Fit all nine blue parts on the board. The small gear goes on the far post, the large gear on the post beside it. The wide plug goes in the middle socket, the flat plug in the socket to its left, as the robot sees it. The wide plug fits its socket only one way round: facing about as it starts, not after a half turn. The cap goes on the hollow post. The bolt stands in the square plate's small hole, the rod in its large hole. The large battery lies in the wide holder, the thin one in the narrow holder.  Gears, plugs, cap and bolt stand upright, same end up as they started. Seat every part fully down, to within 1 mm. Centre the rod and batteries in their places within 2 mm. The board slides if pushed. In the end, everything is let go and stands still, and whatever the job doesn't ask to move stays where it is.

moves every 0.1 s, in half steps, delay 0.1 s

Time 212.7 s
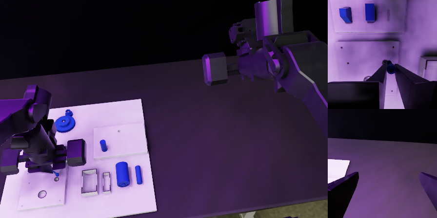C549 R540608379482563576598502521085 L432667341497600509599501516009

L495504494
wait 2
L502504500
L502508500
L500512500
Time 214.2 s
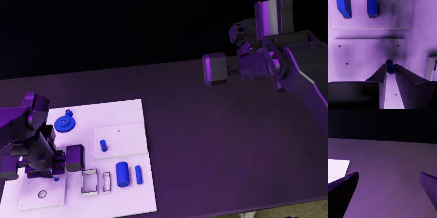C549 R540608379482563576598502521085 L431671340498600509599501516009

L500510500498500500514
L500502500500500500514
L500500502500500500513
hold
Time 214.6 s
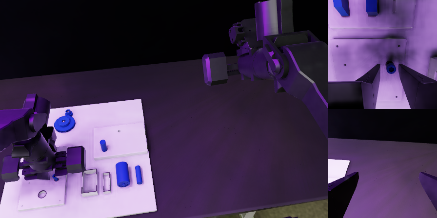C549 R540608379482563576598502521085 L431672340498600509599501516024

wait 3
L500500500
L500496500
L500476498
L498454498
L511440509500500500509
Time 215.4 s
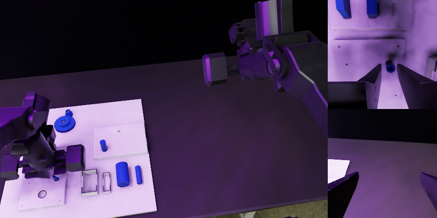C549 R540608379482563576598502521085 L431669341498600509599501516022

L524442519502500500509
L548464537
L564488549
L579500559
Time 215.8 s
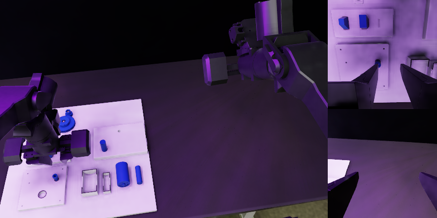C549 R540608379482563576598502521085 L438660346498600509599501515031

L584500565
L579500561
L575500558500498498500
L555500540
